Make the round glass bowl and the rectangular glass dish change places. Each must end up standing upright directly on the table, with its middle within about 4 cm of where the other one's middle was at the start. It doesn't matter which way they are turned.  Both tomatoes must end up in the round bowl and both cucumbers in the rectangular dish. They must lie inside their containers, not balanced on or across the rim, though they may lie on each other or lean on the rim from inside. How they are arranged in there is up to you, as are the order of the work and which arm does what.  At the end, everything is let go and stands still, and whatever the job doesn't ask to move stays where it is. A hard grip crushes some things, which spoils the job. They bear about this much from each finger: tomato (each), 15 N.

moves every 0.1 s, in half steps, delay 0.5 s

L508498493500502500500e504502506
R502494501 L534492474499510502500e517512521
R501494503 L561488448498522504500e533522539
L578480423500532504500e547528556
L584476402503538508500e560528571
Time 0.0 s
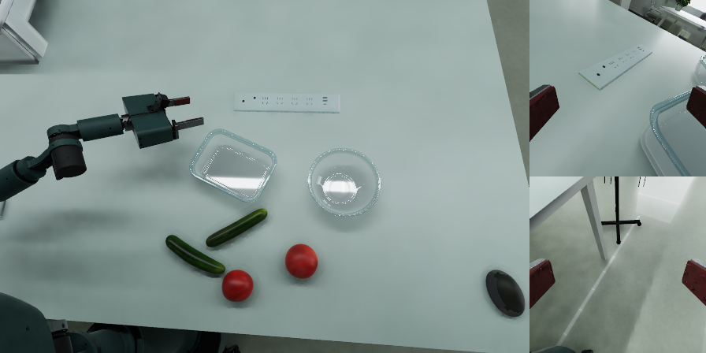C571 R517669153571563532540502408086e409652093 L451667351585536538549470418086e328658285

L581472383509546513500e573526586
L567474376517550516500e582520592
L546480378524552520500e589510595
L522490389531554523500e590500598
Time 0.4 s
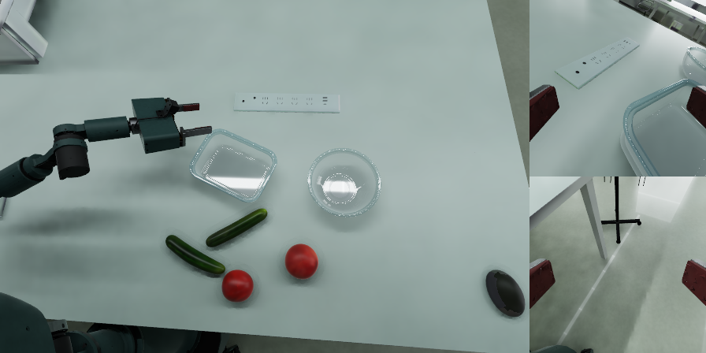C571 R517669153571563532540502408086e409652093 L459667343588539528540471413086e333661291

L499500410538552524500e589488595
L481508435544546524500e584480591
L471514463544538524500e578474581
L467514485543534522500e569470571
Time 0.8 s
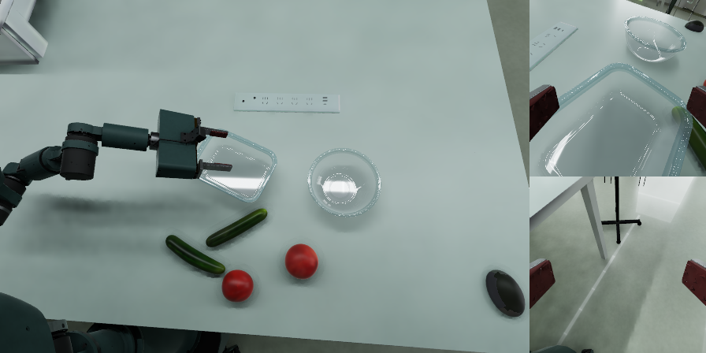C571 R517669154571563533540502408086e409652093 L473663317587549501511482402086e348665308

L470512499538526517500e553470557
L476508509529518513500e538476541
L486502507516512507500e522486523
L498498505505504502500e508494510
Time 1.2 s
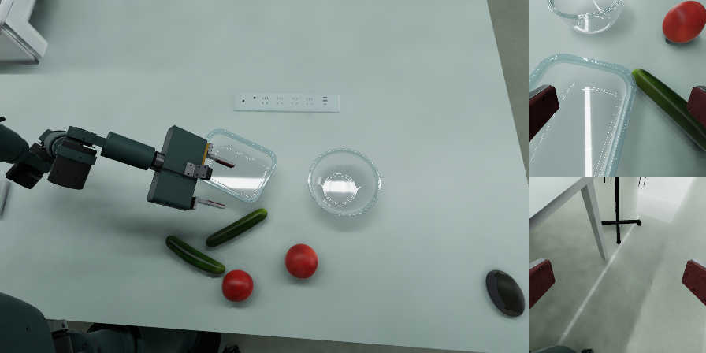C571 R517669154571563533540503408086e409652093 L472665300575565487479505402086e364664326

L503498499
L503498497
L503496499
hold
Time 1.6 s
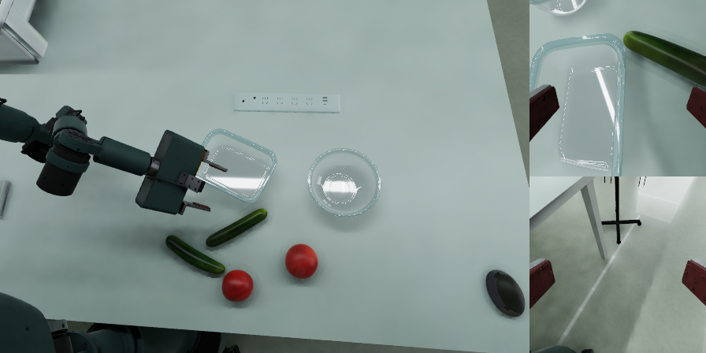C571 R517669154571563533540503408086e409652093 L465668299562578494458527414086e375658338

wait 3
L504508500500502500460
L509516500500502500460
L511518500500502500467e482520461
L511518500500502500485e480526452
L510520498498500499493
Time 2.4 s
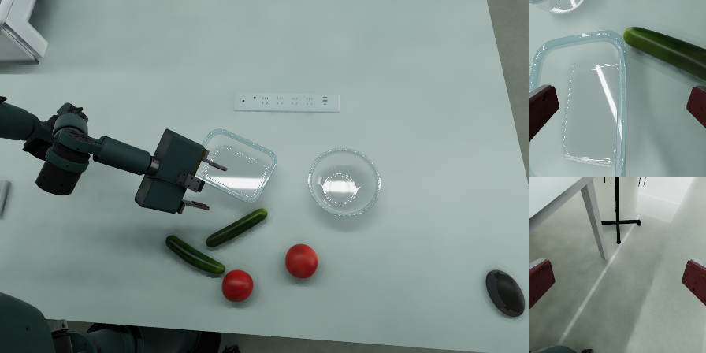C571 R517669154571562533540503408086e409652093 L465668300561579495456528415086e376658339

L509520500
L507522503e484510477
L504524506e480512471
L502526505
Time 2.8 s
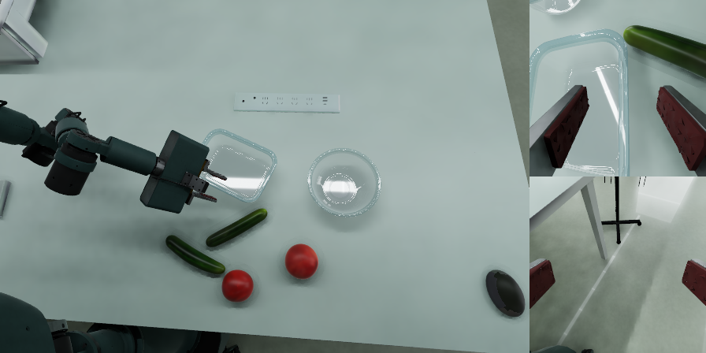C571 R517669154571562533540503408086e409652093 L467671300561579494455529416043e374659336

L504526506
L504524506
L501524507e483506484
L500516504e488508479
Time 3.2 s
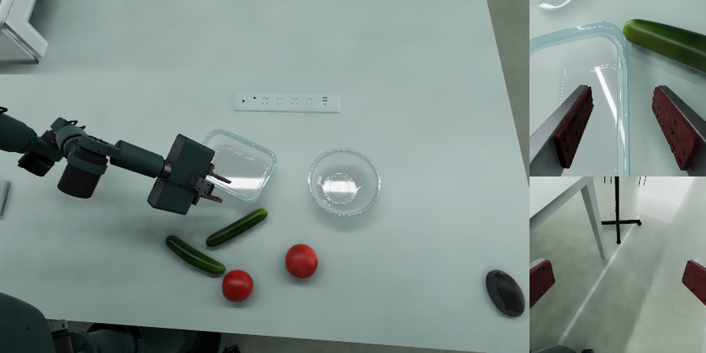C571 R517669154571562533540503408086e409652093 L469675300562579493454529416039e371661332

L502514501500500500487
L503516503500500500487
L502516505500500500495
L501508503500500500473
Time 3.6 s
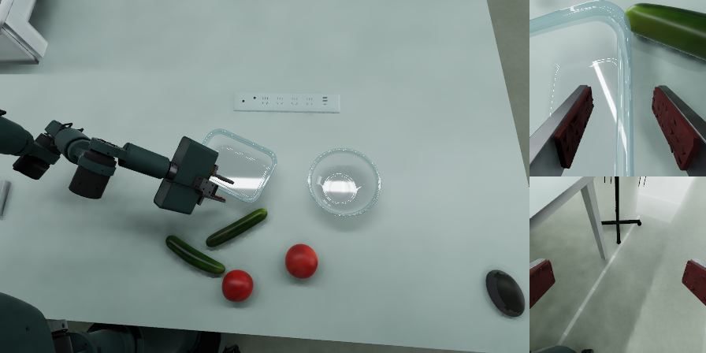C571 R517669154571562533540503408086e409652093 L470681302562578494455529416039e367662331

L500502500500500500473
L500500500500500500488
L500500500500502500491
L500500500500502500491
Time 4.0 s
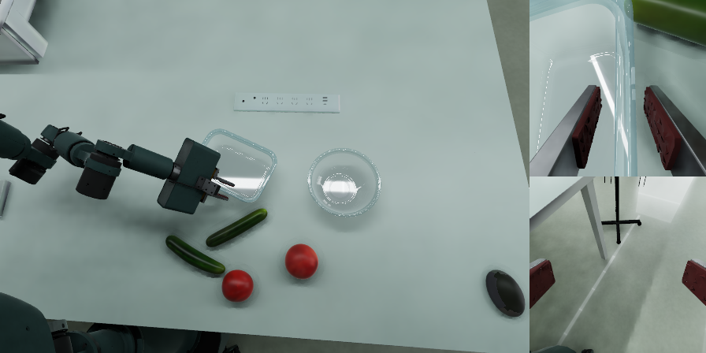C571 R517669154571562533540503408086e409652093 L470684302562578494455529415027e365663329

L500500500500500500491e501502492
L500490500e507502490
L500478500
L500476500
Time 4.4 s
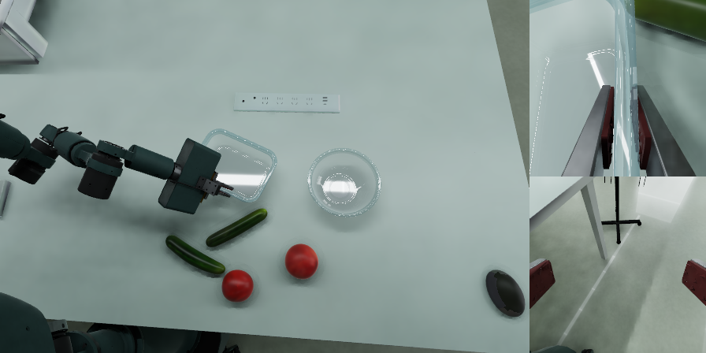C571 R517669154571562533540503408086e409652093 L470685303562578494455528415009e364663329

L502474501
L502474501
L502474501
L502484501e512502488
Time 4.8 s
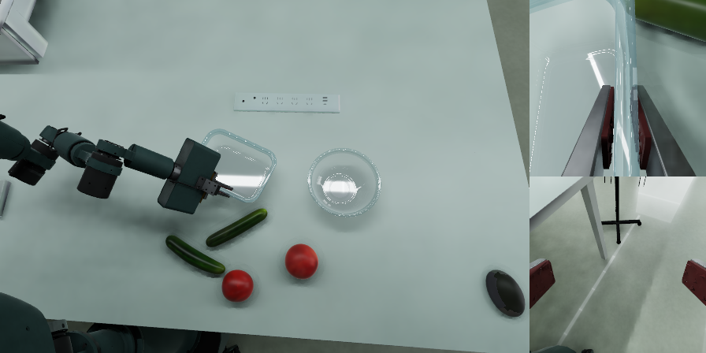C571 R517669154571562533540503408086e409652093 L469684303561579493455528415009e365663328

L503494499e504504486
hold
hold
hold
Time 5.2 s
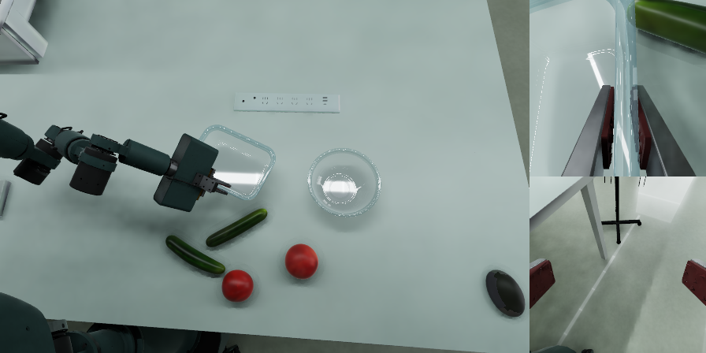C571 R517669154571562533540503408086e409652093 L469679303560579493455528415009e368663328

L507500508502498501491e506498501
L530504527504492500491e523496504
L556508551505482498491e539492507
L576508576507474499491e553486509
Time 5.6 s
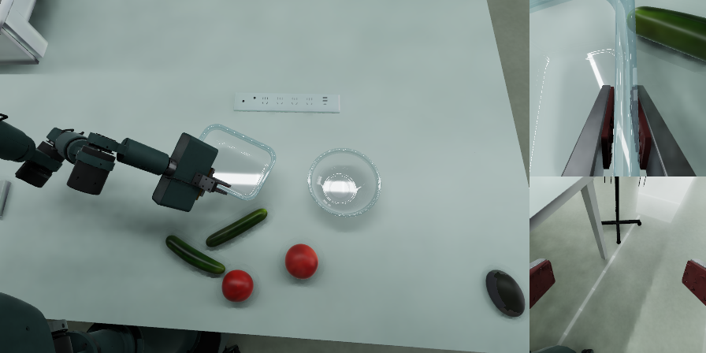C571 R517669154571562533540503408086e409652093 L469678302561579493454528415009e369663327

L589506595507470499491e566482510
L597500610503466499491e574476511
L591496615501464498491e575472510
L583490612499464497491e570468510
L570492602495466498491e565468507
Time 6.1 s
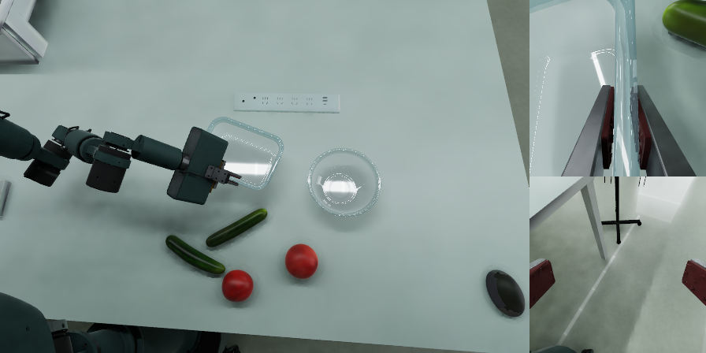C571 R517669154571562533540503408086e409652093 L477680311561580502463530412009e375662328

L558488585495472498491e557470506
L538490561495480498491e542476504
L524492535496488498491e523486502
L509496513e511492500
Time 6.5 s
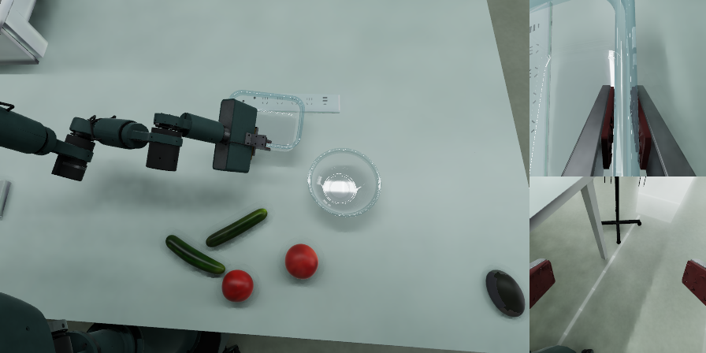C571 R517669154571562533540503408086e409652093 L496681334558579519487532406009e389657330

hold
hold
hold
hold
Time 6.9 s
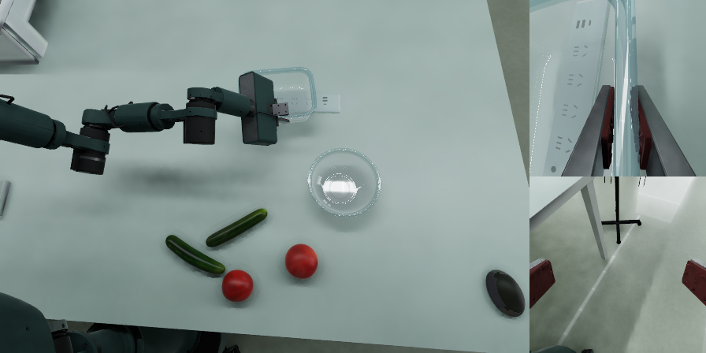C571 R517669154571562533540503408086e409652093 L507680350555579527506529404009e399652331

L500508500
L500518500
L500520500
L500520500
L500516500
L500512500
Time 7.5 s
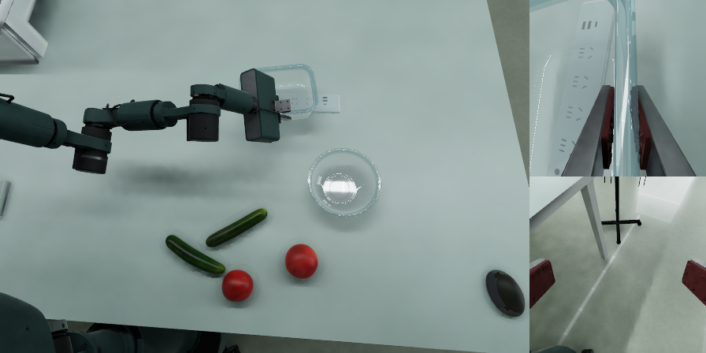C571 R517669154571562533540503408086e409652093 L508679351554579528507529404009e401651331

L500504500500500500521
L500502500500500500521
L500500500498500499512
hold
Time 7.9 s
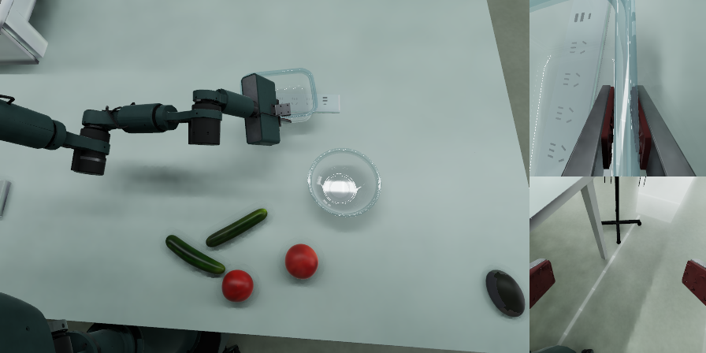C571 R517669154571562533540503408086e409652093 L508683351555579527507528404009e399652330

hold
hold
L499492497500500500508
L501482494500500500508
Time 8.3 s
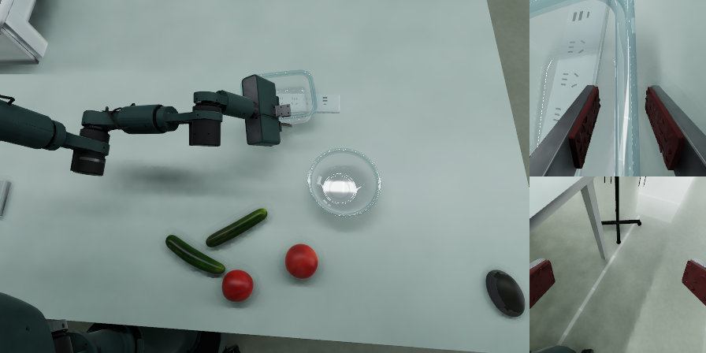C571 R517669154571562533540503408086e409652093 L508684351555579528506529404029e399652330

L501478494
L501478494
L501480494
L501478492
L501478494
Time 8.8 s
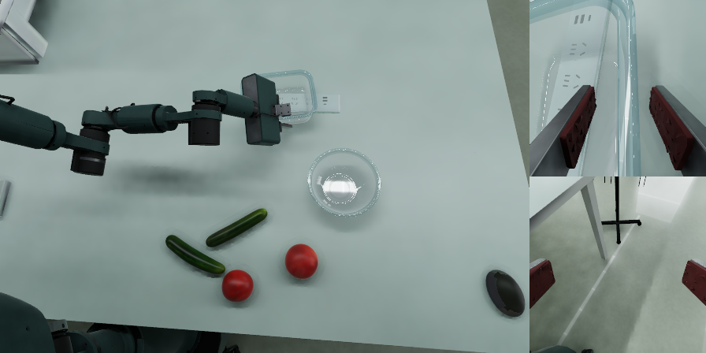C571 R517669154571562533540503408086e409652093 L508683351555579527507529404036e399652330

L501478494
L501478494
L501478494
L502486496
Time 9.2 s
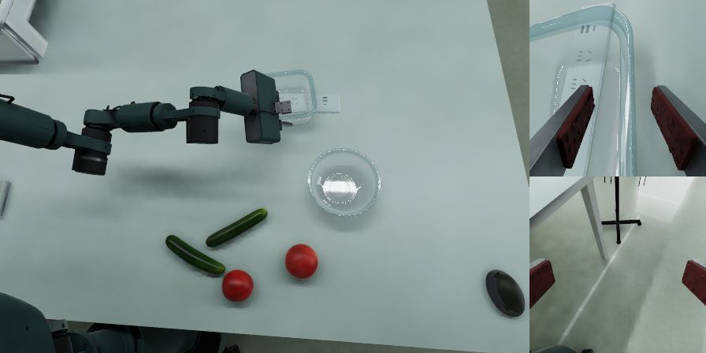C571 R517669154571562533540503408086e409652093 L508678350555579528507529404037e401651330

hold
hold
hold
hold
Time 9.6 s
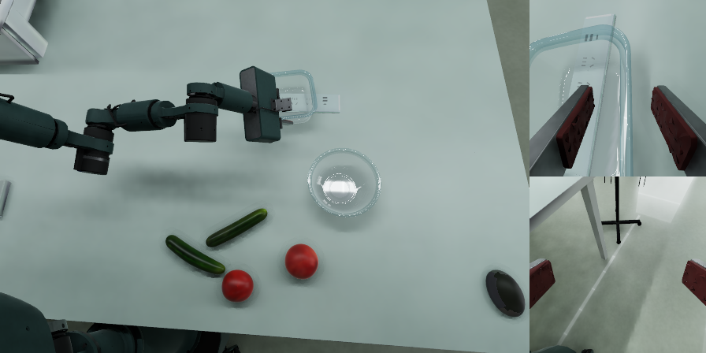C571 R517669154571562533540503408086e409652093 L508673349555579528507529404037e403650330

L509502495492494499500e510496493
L533502484469478495500e535484481
L560500464444464492500e562466464
L577494436428458494500e576452453
L582486412423458496500e578444448
L568480408433466498500e563450454
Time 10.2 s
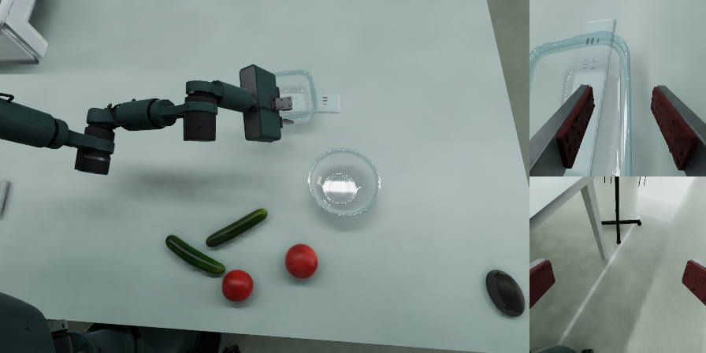C571 R517669154571562533540503408086e409652093 L509672348555579527508528404037e405649329

L542484431456480500500e537466471
L515490472485494500500e514486489
L502496495
hold
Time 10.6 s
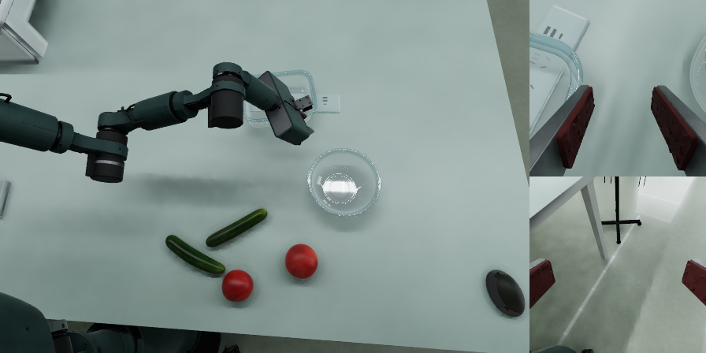C571 R517669154571562533540503408086e409652093 L521673338553584506535485408037e415643322

hold
hold
L503510497
L505520494
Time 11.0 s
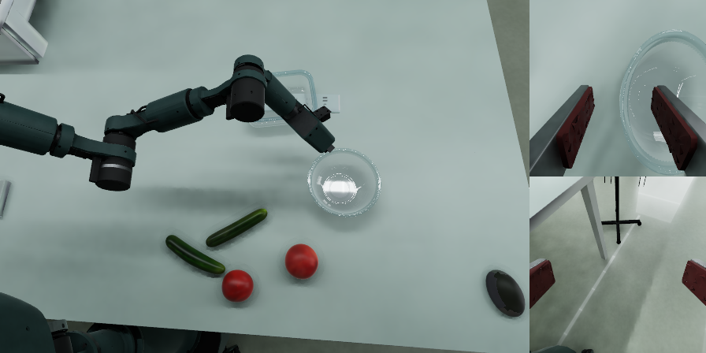C571 R517669154571562533540503408086e409652093 L529671326554584490546461420037e423636316

L505522494
L506522492
L506520492
L506522492
L506522492
L506520492
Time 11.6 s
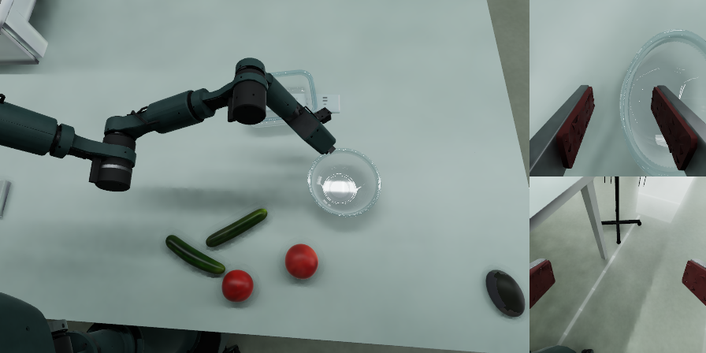C571 R517669154571562533540503408086e409652093 L530673326554584491546461420037e423637316

L506520492
L508522493
L508522493500500500489
L506520492500500500489
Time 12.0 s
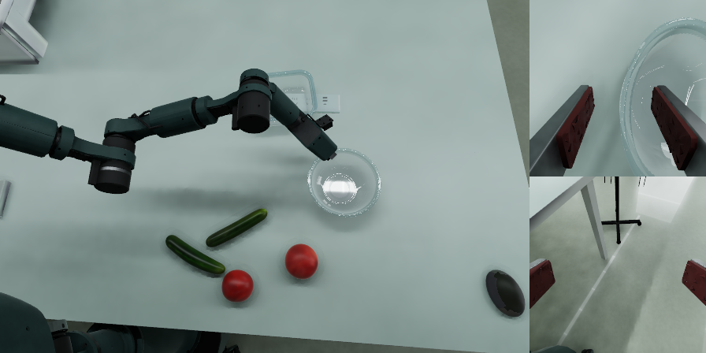C571 R517669154571562533540503408086e409652093 L531677324554584491546461420037e423637315

L502512495500500500495
L501502498500500500472
L500500500500500500473
L500500500500500500488
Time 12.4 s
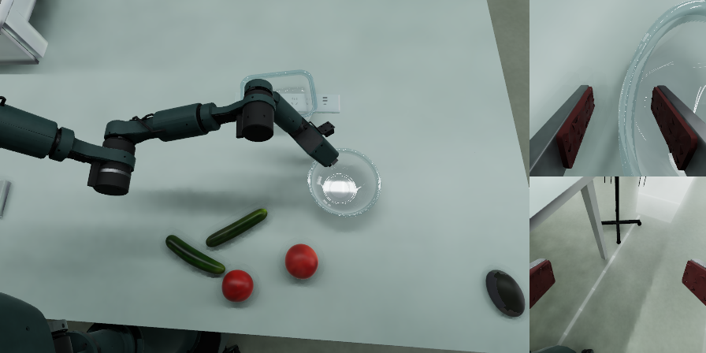C571 R517669154571562533540503408086e409652093 L532681323554584491546461420037e423637314

L500500500500500500493
L500500500500500500493
L500500500500500500493
L500490500
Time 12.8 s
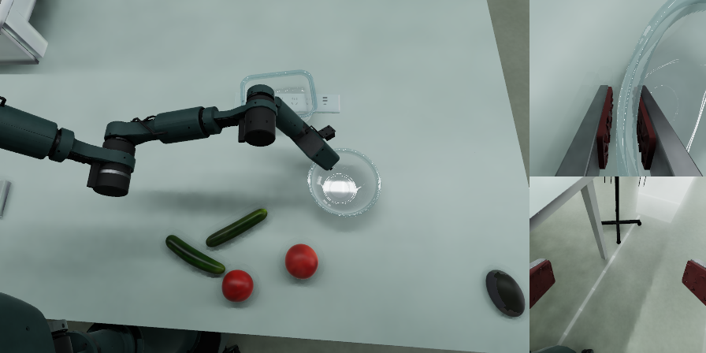C571 R517669154571562533540503408086e409652093 L533684321554584490546461420010e423637314

L500480500
L502476501
L502476501
L502474501
L500474500
L500476500
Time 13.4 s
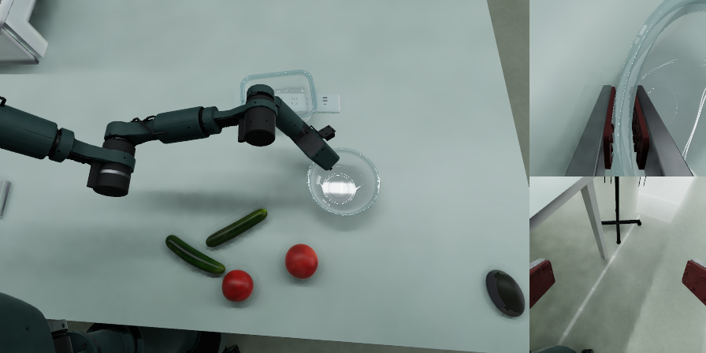C571 R517669154571562533540503408086e409652093 L533684321554584490546461420008e423637314

L502476501
L503486499
L501494498
hold
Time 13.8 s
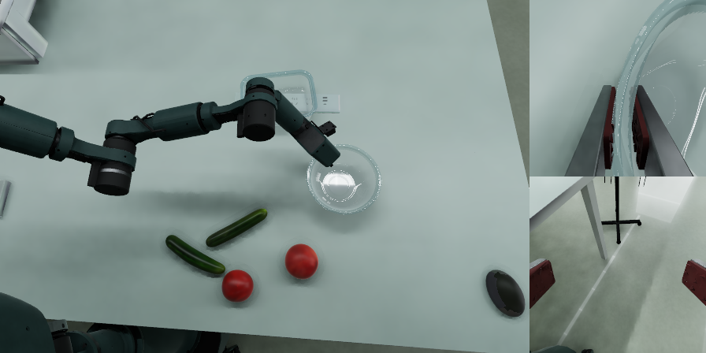C571 R517669154571562533540503408086e409652093 L532679322553584491546462420008e424636314

hold
hold
L495502506e497502507
L475510522497504501493e483514523
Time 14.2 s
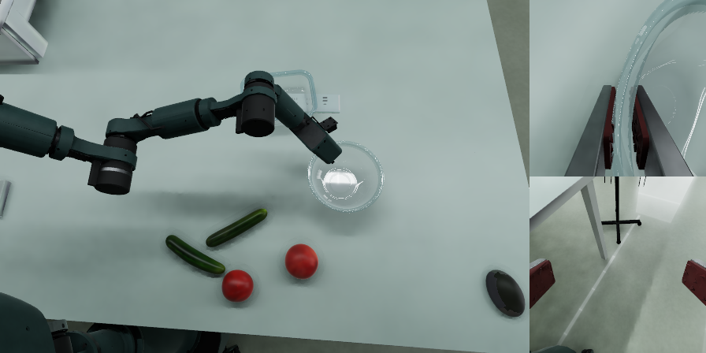C571 R517669154571562533540503408086e409652093 L532675322553584491546462420008e425635314

L445520539495512502493e463528543
L420522552495516502493e445540559
L398522555495522502493e429544569
L384514548497530501493e415540576
L372504535500536500493e406536578
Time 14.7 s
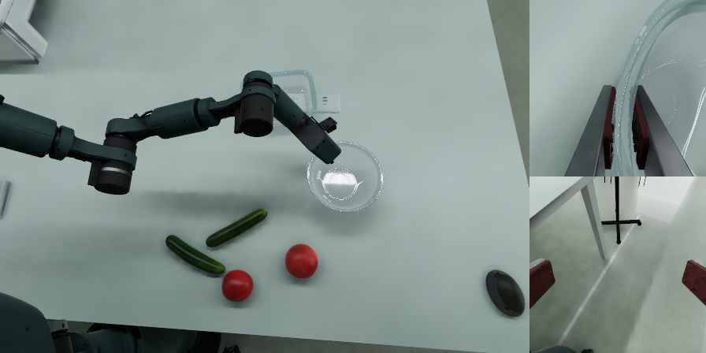C571 R517669154571562533540503408086e409652093 L531675322553584490545462419008e423637316

L369500522503538499493e404526573
L373494504503540499493e408518564
L385492497504538500493e422508552
L409492492504530500493e438502540
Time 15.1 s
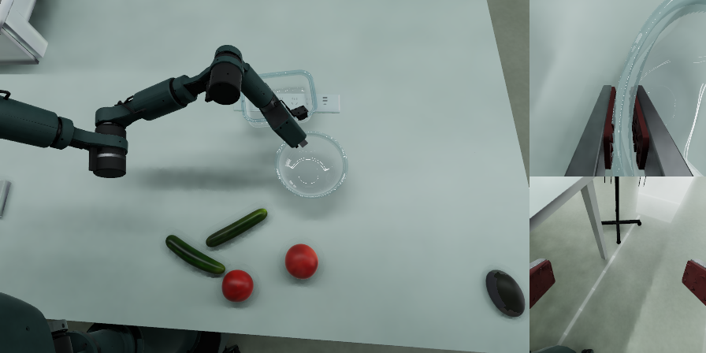C571 R517669154571562533540503408086e409652093 L513678332550584479532459415008e411644328

L445496495502518501493e463500523
L478500499500508500493e487500509
hold
hold
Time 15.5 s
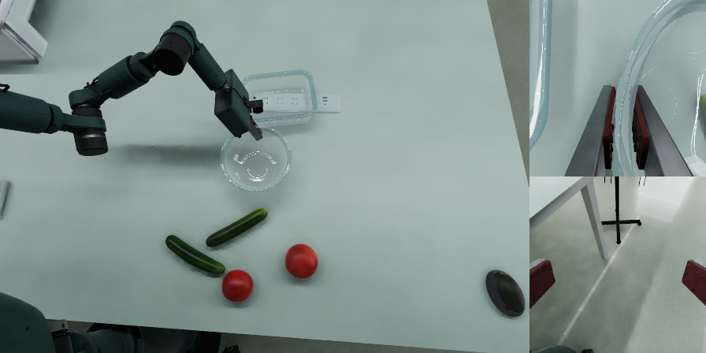C571 R517669154571562533540503408086e409652093 L489677336544584467509460409008e394649342

hold
hold
L501508498
L500516500
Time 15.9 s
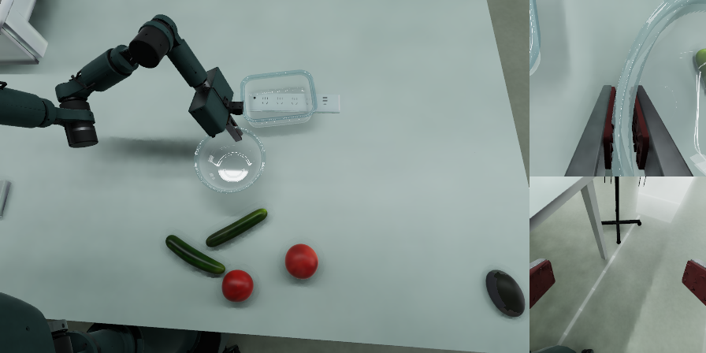C571 R517669154571562533540503408086e409652093 L477676335539584462494462408008e385649347

L499520502
L500520500
L500520500
L500522500
L500516500
L498512499
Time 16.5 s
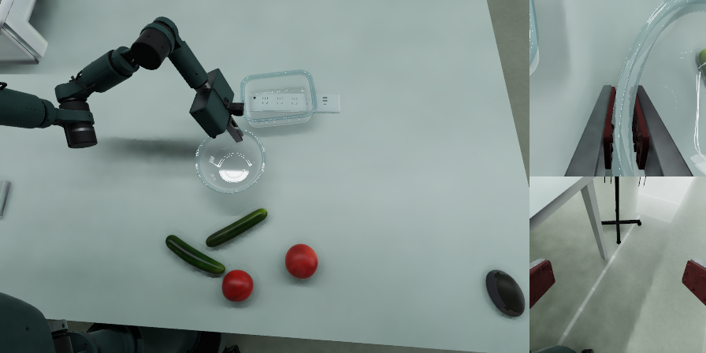C571 R517669154571562533540503408086e409652093 L477678335539584462494462408008e384650347

L498506499500500500523
L500502500500500500523
L500500500500500500513
hold
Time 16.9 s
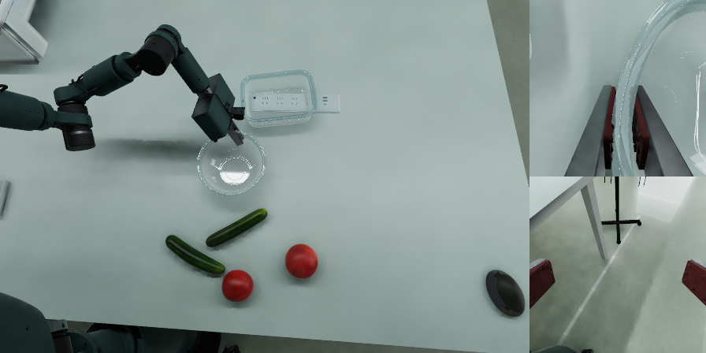C571 R517669154571562533540503408086e409652093 L477682335539584462494462408008e383651346

hold
hold
L500492504500500500508
L501482507500500500508
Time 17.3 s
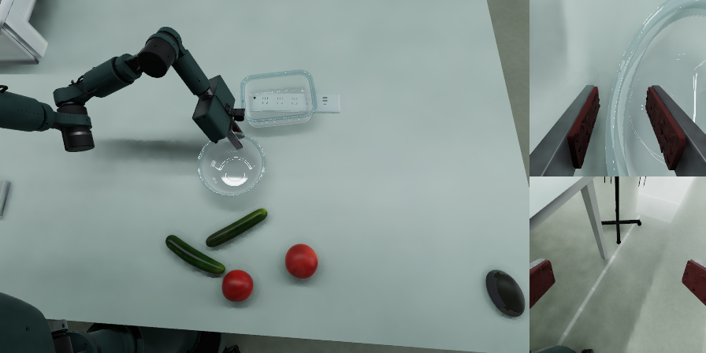C571 R517669154571562533540503408086e409652093 L477683335539584462494461408030e383651345

L502478510
L500480509
L500478509
L500478509
L502478510
L500478509
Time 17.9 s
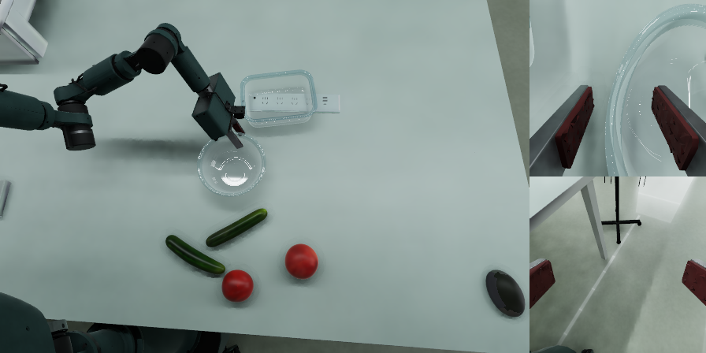C571 R517669154571562533540503408086e409652093 L477681336540584462494461408038e384650346

L500478509
L502480510
L502480510
L500478509
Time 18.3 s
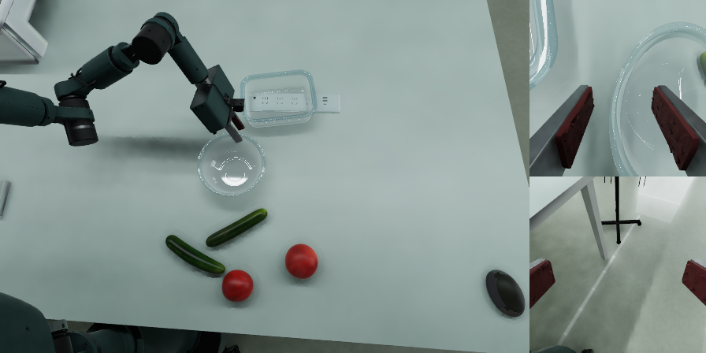C571 R517669154571562533540503408086e409652093 L477677337540584462494461408038e385649348

L499486506
hold
hold
hold
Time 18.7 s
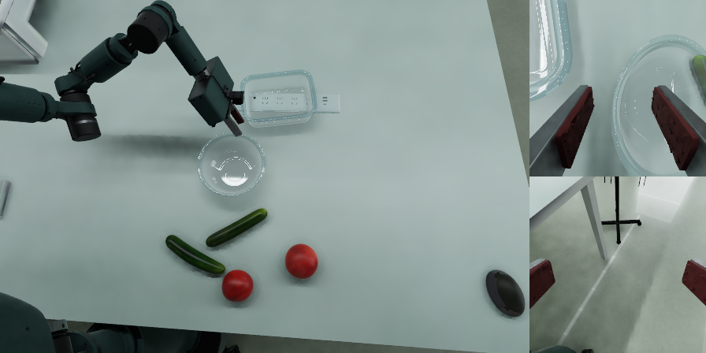C571 R517669154571562533540503408086e409652093 L478671339540583462494461408038e387646350

L506502505e504496502
L522502519501498498500e509488509
L544502539502496495500e518480515
L559502559503494493500e526470520
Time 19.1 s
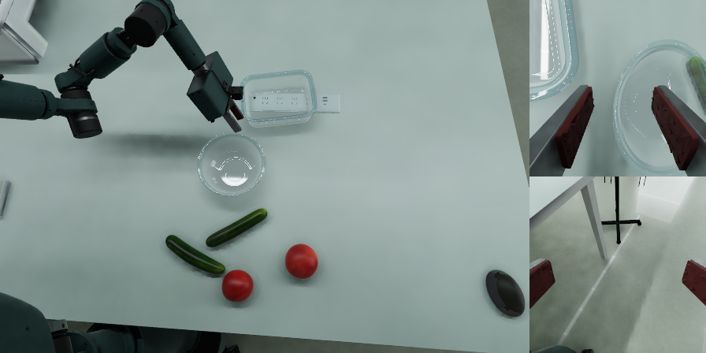C571 R517669154571562533540503408086e409652093 L478669340540583462494461408038e388645351

L568502577504490491500e530462527
L569500590505488489500e529456528
L566498602508488488500e531452529
L558496605509488489500e528450526
L548496603509486491500e524452524
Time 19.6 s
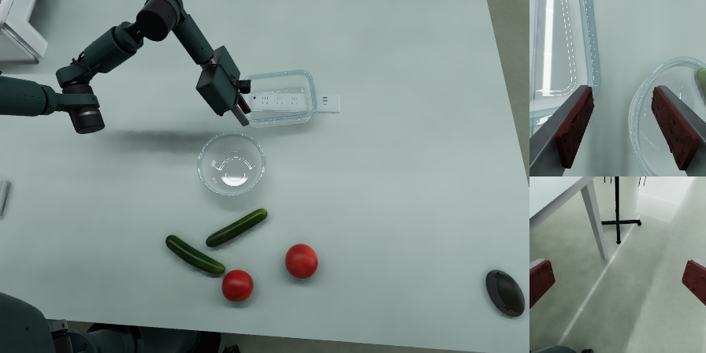C571 R517669154571562533540503408086e409652093 L484670347542583464495462408038e390642353

L536492591508488493500e520458520
L525492571505490494500e515468516
L513494543504494495500e507482508
L504496515e501494503
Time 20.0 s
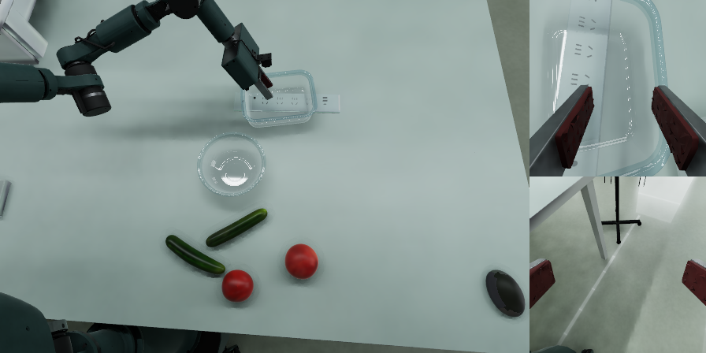C571 R517669154571562533540503408086e409652093 L498671367552581472500467406038e396633359

hold
hold
hold
hold
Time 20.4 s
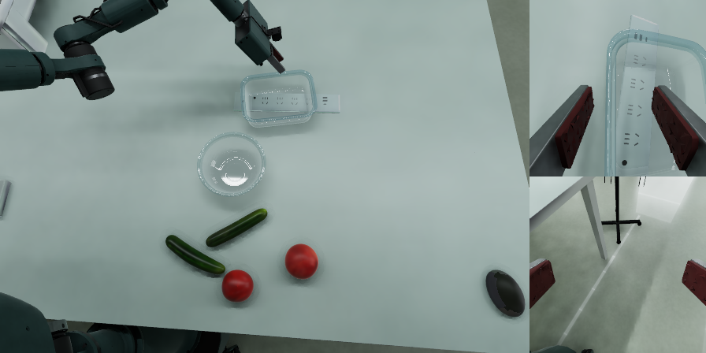C571 R517669154571562533540503408086e409652093 L505670383557579479506471405038e400625363

L501510498
L502522496
L501526494
L501526494
L501526494
L501524494
L501524494
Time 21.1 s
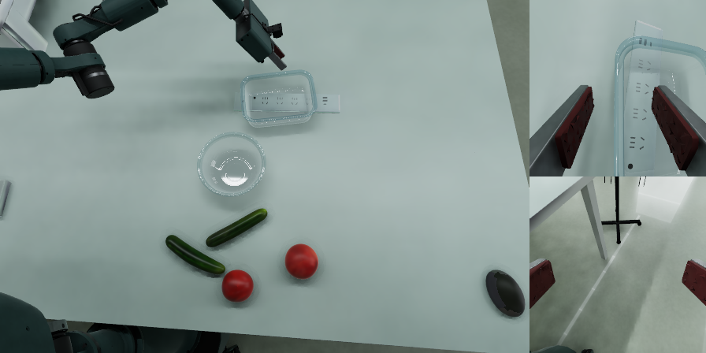C571 R517669154571562533540503408086e409652093 L505670385559579481506472404038e400625363

L501524494
L501526492
L501526494
L501526494500502500488
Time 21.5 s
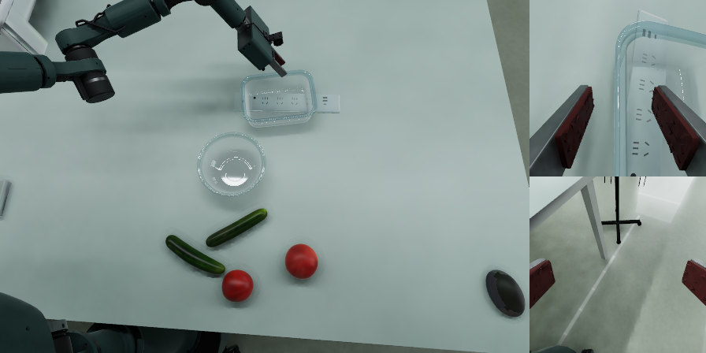C571 R517669154571562533540503408086e409652093 L506676384559579481507472404038e400627362

L501522494500502500488
L502514496500500500495
L501506498500500500472
L500500500500500500473
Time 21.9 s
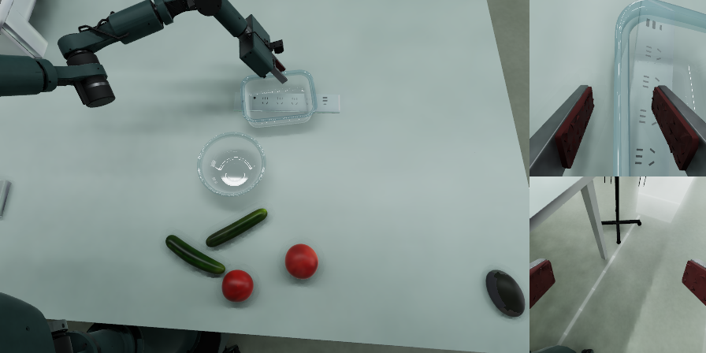C571 R517669154571562533540503408086e409652093 L506681382559579481506472404038e400629360

L498500499500500500488
L500502500500500500491
L500502500499500502491
L500500500500500500491
